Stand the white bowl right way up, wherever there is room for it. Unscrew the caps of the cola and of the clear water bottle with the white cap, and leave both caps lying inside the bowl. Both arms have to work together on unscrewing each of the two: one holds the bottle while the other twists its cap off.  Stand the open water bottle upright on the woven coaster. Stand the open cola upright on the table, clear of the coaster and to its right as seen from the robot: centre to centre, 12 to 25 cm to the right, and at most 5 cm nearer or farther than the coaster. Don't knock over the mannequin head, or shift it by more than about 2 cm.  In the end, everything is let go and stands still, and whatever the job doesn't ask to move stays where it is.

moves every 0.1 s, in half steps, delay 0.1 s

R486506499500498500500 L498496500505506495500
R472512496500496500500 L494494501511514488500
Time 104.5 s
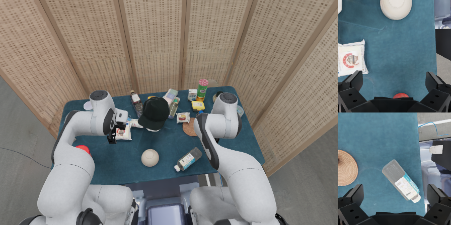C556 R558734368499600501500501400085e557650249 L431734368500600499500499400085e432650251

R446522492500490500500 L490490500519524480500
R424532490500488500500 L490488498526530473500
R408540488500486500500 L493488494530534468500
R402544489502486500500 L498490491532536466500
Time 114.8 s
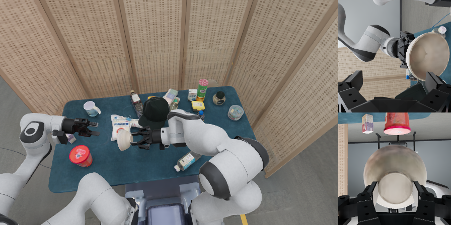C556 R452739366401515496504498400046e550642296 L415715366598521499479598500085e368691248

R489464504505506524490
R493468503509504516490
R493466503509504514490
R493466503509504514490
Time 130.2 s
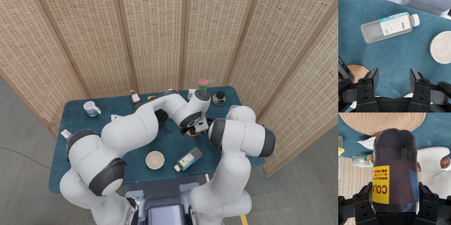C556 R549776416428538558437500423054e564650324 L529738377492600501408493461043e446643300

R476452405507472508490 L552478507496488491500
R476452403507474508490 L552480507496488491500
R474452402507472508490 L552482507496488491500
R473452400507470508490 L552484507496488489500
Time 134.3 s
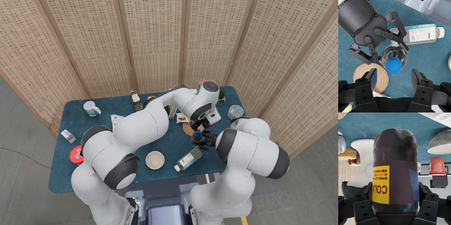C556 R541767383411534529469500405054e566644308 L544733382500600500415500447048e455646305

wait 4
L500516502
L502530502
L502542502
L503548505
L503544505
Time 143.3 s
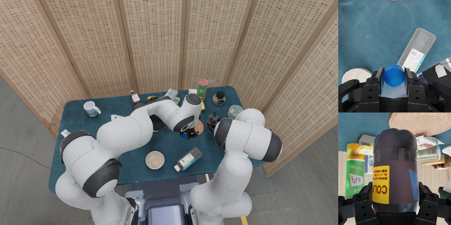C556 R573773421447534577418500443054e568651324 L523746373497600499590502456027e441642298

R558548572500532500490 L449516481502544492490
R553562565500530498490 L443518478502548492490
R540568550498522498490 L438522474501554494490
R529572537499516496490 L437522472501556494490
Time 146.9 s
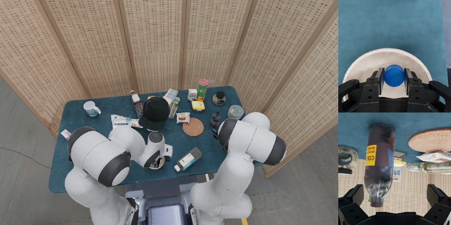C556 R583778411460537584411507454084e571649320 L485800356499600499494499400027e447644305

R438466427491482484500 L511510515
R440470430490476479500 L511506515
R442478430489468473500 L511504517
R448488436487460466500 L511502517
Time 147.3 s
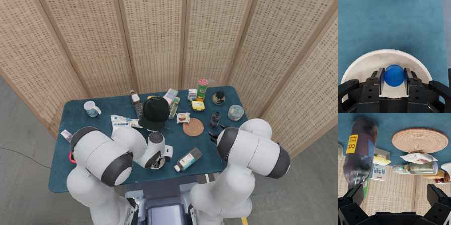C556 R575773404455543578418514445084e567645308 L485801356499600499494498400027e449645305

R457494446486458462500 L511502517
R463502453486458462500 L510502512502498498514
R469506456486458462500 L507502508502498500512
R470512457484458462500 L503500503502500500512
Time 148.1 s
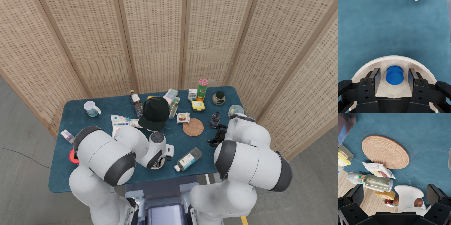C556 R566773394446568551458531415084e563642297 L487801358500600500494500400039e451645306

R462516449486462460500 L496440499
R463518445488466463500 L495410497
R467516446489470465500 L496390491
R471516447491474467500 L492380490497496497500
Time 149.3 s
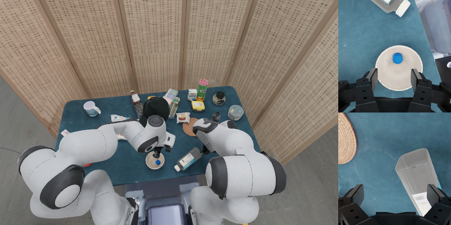C556 R548781377467593512524521405084e556641289 L488765359502600499472499404047e415643288

R463522445497464458500 L454416506503548505500
R478516458501476467500 L456436505503536505500
R483514466502480472500 L458444505503530505500
R490514469504482474500 L460452506503528505500
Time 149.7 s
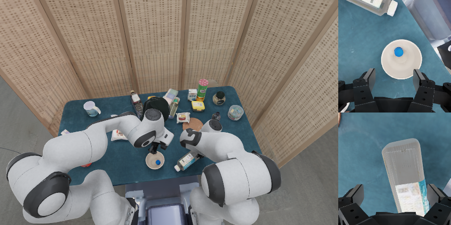C556 R540784370481598503545511411084e553641287 L486755360502600499451500413052e406645284

R491512474503482476500 L460456506501526506500
R495512476503484478500 L462460506501524506500
R503508484504490482500 L466470505501516504500
R507506487505494485500 L467474503503512505506
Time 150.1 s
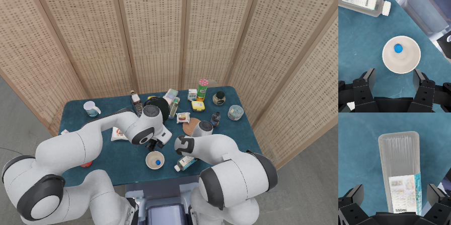C556 R536786366490599499555505417084e551641286 L485749361502600499440501420052e403647282

R506506489505494487500 L467476501503512507506
R505508487505492487500 L467474501503512507500
R503508486503492484500 L467472503503512507500
R501508486503492484500 L466472505503512505500
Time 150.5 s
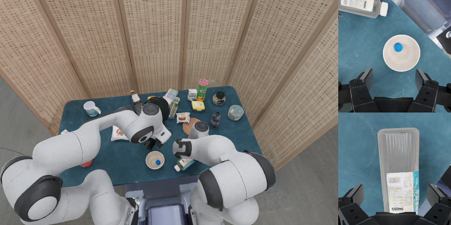C556 R535787364494600498560502420084e550641286 L485747361502600499435501424058e401647282

R504508489504496489500 L466476505501510504500
R506506493504498493500 L467482503501506504500
R511504496505502495500 L467488501501502506500
R513504497505502495500e491502492 L467492499503500507500
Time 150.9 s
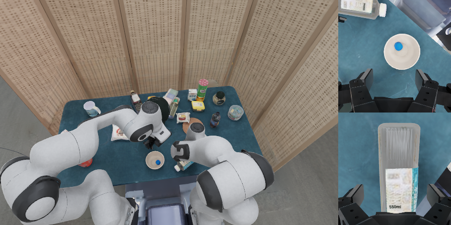C556 R534788363498600498562500422084e549642286 L484745362503600499432501427058e400648282

R513504497505502495500 L469492500503500507500
R511502498505502495500 L469492501503500507500
R508502500505502497500 L473492500
R506500499 L484494501
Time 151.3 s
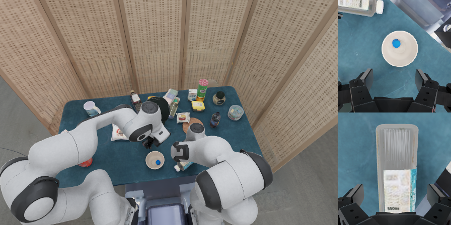C556 R535788363499600498562499422084e548642286 L482744362500600499431500428058e399648281

R506498499 L492496498
R504498501
L501504496
L503506497
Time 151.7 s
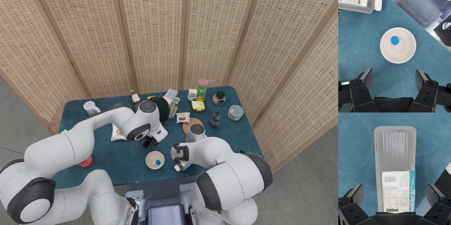C556 R535788363500600500562500421084e548642285 L480743362500600500431500427058e397649281

L500506498
L500506498
L500504500
hold
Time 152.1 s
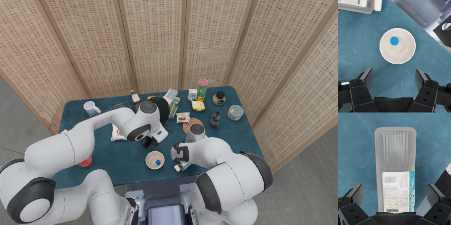C556 R536788363500600500562500421084e548642285 L480743362500600500432500427058e397649281

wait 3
R495524497
R490548492
R488562491
R486570489
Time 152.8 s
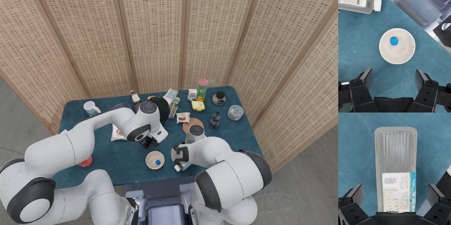C556 R535790362501600501562501422084e548642288 L480743362500600500432500427058e397649281

R487566493
R487560495
R488550497
R488542499
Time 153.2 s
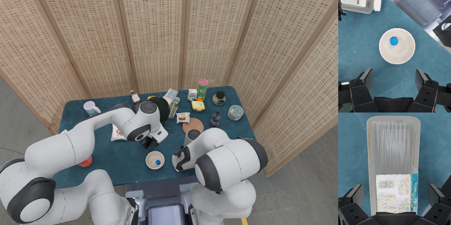C556 R535798361502600501563500422084e549643300 L480744362499600500432499427058e397649281

R489534502
R491528504
R494520509
R497512512
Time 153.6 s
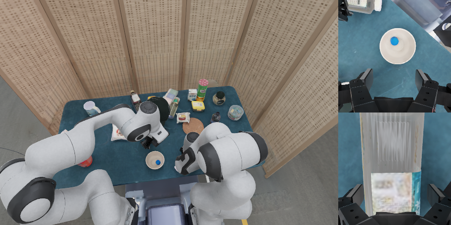C556 R533803359501600501563500422084e551644307 L480744362500600500432500427058e397649281

R497508512
R499506512
R500506510
R500506510
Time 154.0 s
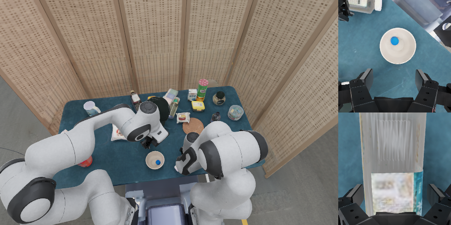C556 R533803360501600501563500422084e552644309 L480744362500600500432500427058e397649281

R500506508500502502460
R499506506500502502460
R498506502500500500460
R496502499500500500460
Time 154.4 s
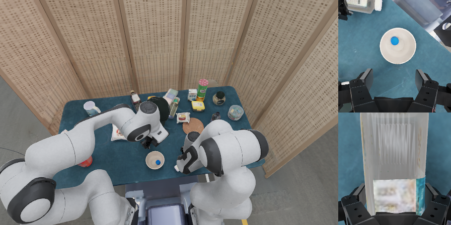C556 R534804361500600500562500421073e553645311 L480744362500600500432500427058e397649281

R494500499500500500460
R494500499500500500460
R494470499500500500460
R494440499500500500460
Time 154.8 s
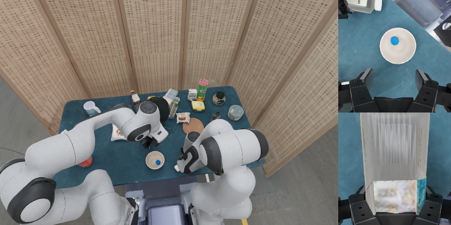C556 R534804361500600500561500421061e553645311 L480744362500600500432500427058e397649281

R497436497e452478381
R502410500499498504490e453476338
R507388508503500507490
R508374512504502511490
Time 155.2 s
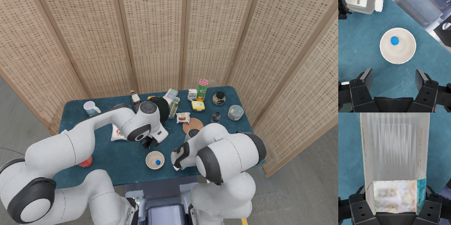C556 R532800361496600497559499419061e550643303 L480744362500600500432500427058e397649281

R508394510506500510490
R510410512504506521490
R508426512501512533490
R507442514497516544490
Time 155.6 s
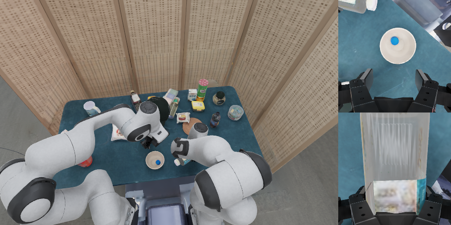C556 R534787363490599497555503417061e548642286 L480744362500600500432500427058e397649281

R504454521497518551490
R498460526496518554490
R492464529496518554490
R489466532496518556490 L517498506
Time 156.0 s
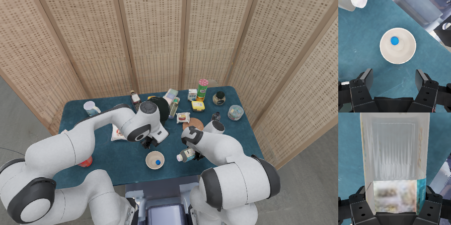C556 R537783364468595496543511410061e552641285 L480744362500600500432500427058e398649281

R488466536496518556490 L534494512500504500500
R490466539498518557490 L561490519498508500500
R491464541498518555490 L587484525498510500500
R488466536503514544490 L577486523496508499500
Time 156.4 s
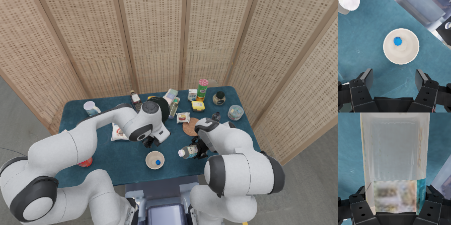C556 R538782367445584497528515405061e556641291 L484743363500600501430501428058e400648283

R486464538503514544490 L584488526496508501500
R484462537502514546490 L588488529496510501500
R482460535505510542490 L576488525496508499500
R486458538505512544490 L584488528496508499500
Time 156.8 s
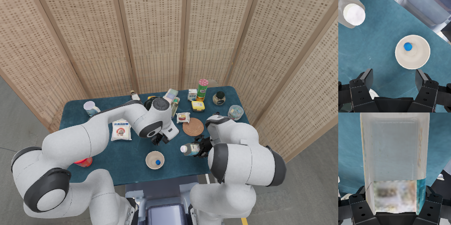C556 R539781369432573500516515403061e560642299 L494741366500600502427501432058e408645289

R487456540506516548490 L590486530496510499500
R486456538507512542490 L576488525496508499500
R488456538507514544490 L584488528496508499500
R487454540506516548490 L589488532496508499500
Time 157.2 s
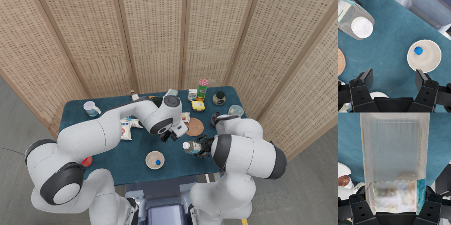C556 R540780371421561504506514401061e563644306 L505740370500600502424501435058e418643293

R485452540507514542490 L576488527496508499500
R489452541509516545490 L583488530496508499500
R490448545508518549490 L589488532496510499500
R487448540509514543490 L576490527496508499500
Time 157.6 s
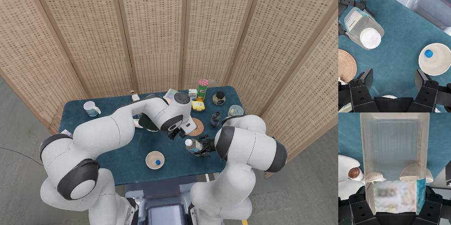C556 R540779373412547509495510401061e567646313 L516739373500600502421501438058e428642297

R491448543511516545490 L582488530496508501500
R492446545510518547490 L586488529496508501500
R491444543511516543490 L575488524496508501500
R493446541511516543490 L571488522495508503500
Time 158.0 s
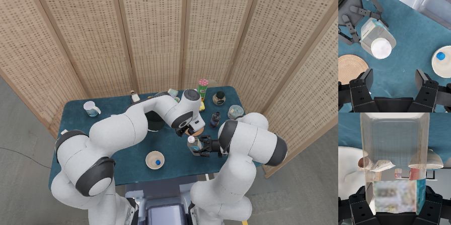C556 R541778376407533516485505401061e572650320 L527738377501600502419502441058e439642299

R493444540512516539490 L564488518495508503500
R493442540514516538490 L558486515493506503500
R494442538515514534490 L551486511493506503500
R494442536516510530490 L540486507493504503500
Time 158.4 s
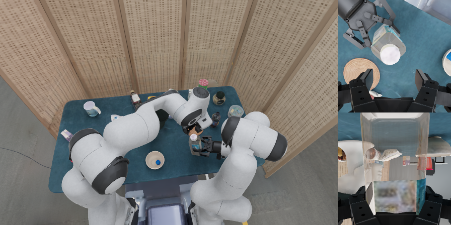C556 R541778378405521522477500403061e576654326 L535738380501600502417502444058e448644301

R495440534517510526490 L534486503496504501500
R493440533517510526490 L529486500496504501500
R493438533517510524490 L527486498494504501500
R493438531517510524490 L527486498494504501500
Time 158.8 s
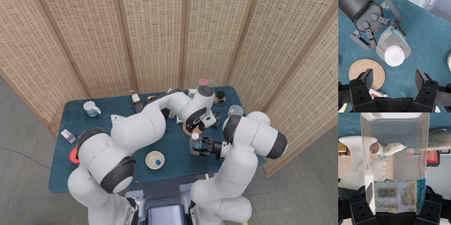C556 R542778379404514526474497404061e578656330 L539737382500600503416502446058e453645302

R493438531515510524490 L527488498494504501500
R495438532515510524490 L527488498494502501500
R494440529516508520490 L522488494494502501500
R494440527517506518490 L516488493494502501500
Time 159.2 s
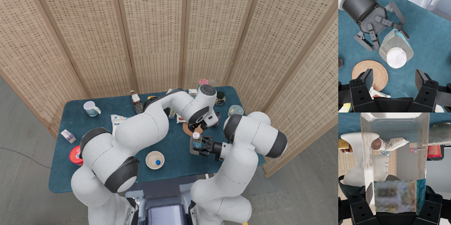C556 R542777380405509528471495404061e580658331 L542737383500600502415502447058e455646303

R492440527519506516490 L512488492494502501500
R492438527519504514490 L508488490
R492438527519504514490 L506488489
R493446523516504512490 L506488489
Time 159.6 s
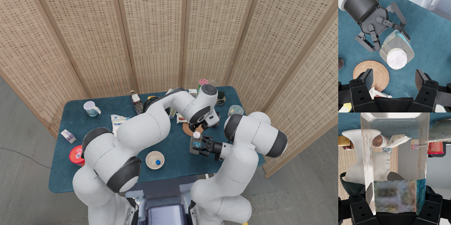C556 R542776381405506530470496405061e580659332 L543737383500600502415501447058e456646303

R493460515511502506490 L506490493
R493474505505500503490 L505494497
R494484499
R495492497
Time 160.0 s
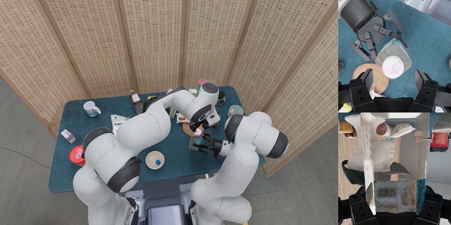C556 R542770384405500531469500405061e580658331 L544736382500600500415500447058e457646303

R497498495
R497502493
R497502493
R499502496
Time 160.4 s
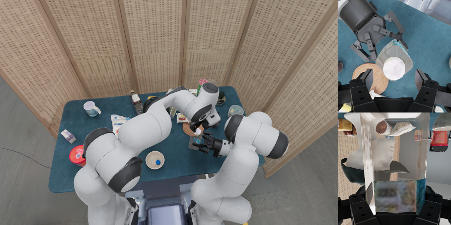C556 R541770384405500531469500405061e580657330 L544736382500600500415500447058e457647303

hold
hold
hold
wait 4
L498514500
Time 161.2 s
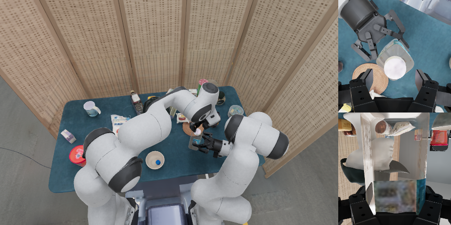C556 R541769383405500531469500405061e580657330 L544736382500600500415500447058e457647303

L498528502
L497540503
L497550503502500500500
L499552506
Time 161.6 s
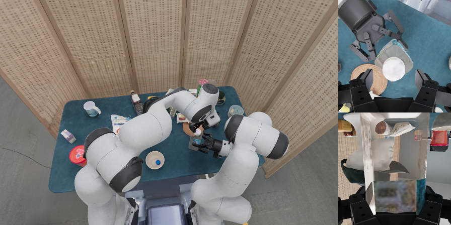C556 R541770383405500531469500405061e580657330 L543738382499600499415499447058e458647303

L499550506
L501542504
L501536504
L501530504
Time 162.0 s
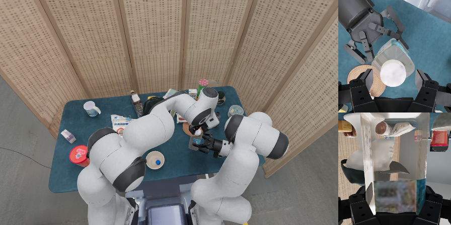C556 R541770383405500531469500405061e580657330 L543744382498600499415498447058e460648304

L501526504
L499520504
L499516504
L499512504
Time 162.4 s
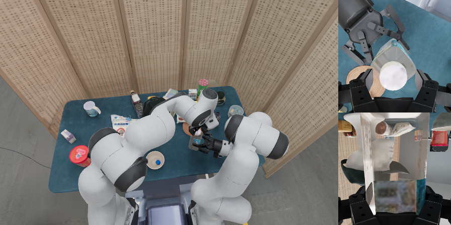C556 R541770383405500531469500405061e580657330 L543746382498600499415498447058e461648304

L501512504
L501510504
L500510502
L498508500500500498460
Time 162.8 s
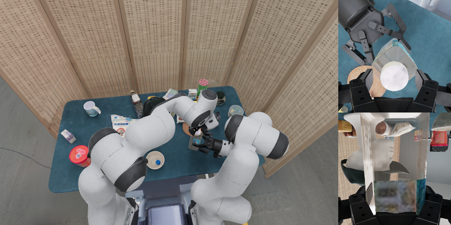C556 R541770383405500531469500405061e580657330 L543747383499600500415499447058e461648304

L498504500500500498460
L500500498500500500460
L503498497500500500460
L501498496500500500463
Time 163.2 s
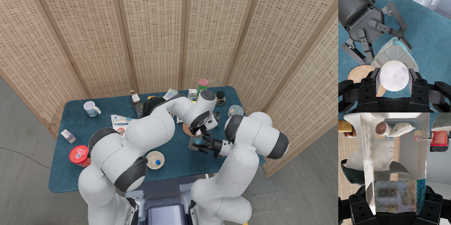C556 R541770383405500531469500405061e580657330 L543748383499600500415500447037e461648304

L501498496500500500463
L501496496500454500463
L501496496500408500490
L501496496500370500490
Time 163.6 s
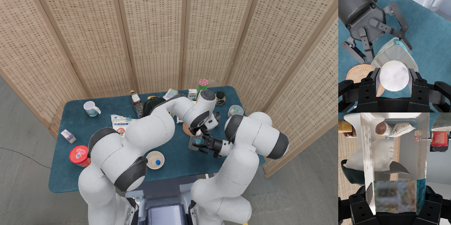C556 R541770383405500531469499405061e580657330 L543748383499600500417500444037e461648304

L501494496500352500490
L501494496500344500490
L503494497500346500490
L503494497500386500490
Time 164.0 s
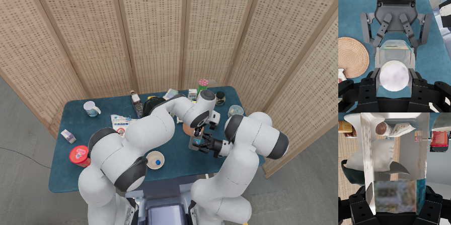C556 R541770383405501531469500405061e580657330 L543748383500600500479500402037e461648304

L503494497500384500490
L503494497500372500490
L503494497500354500490
L502494498500346502490
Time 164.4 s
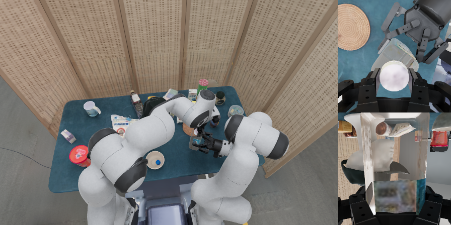C556 R541770383405501531469500405061e580657330 L543748383500600500540500408037e461648303

L502494498500342502490
L500498498500344502490
L500500498499384504490e504502501
L500494498499420504490
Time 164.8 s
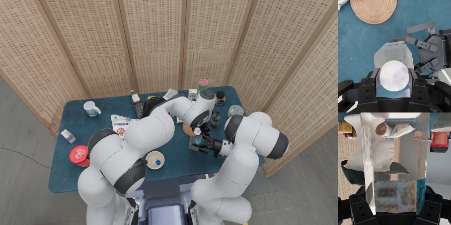C556 R541770383405501531469499405061e580657330 L543747383501600500588499453037e461648303

L500486498499448504490
L500472498501454504490
L500460498501454504490
L500450500501452504490
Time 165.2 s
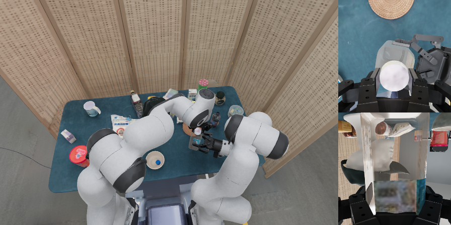C556 R541770383405500531469499405061e580657330 L543746383502600500599498489037e460647303

R502504498 L500444500501450506490
R502506498 L500446500501456506490
R502506498 L496452499500460508490
R504506499 L494466501502474509490
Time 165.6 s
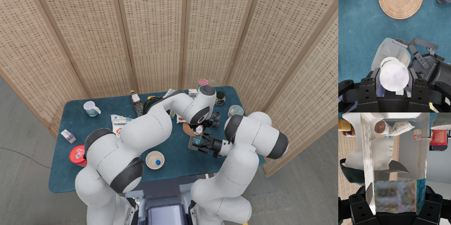C556 R541769383405500530470499405061e580657330 L544740383503600499599497511037e458647303

R504506499 L489478502502484509490
R504506499 L489486504502490509490
R504506499 L487490503502492511490
R504504499 L487490503502494511490
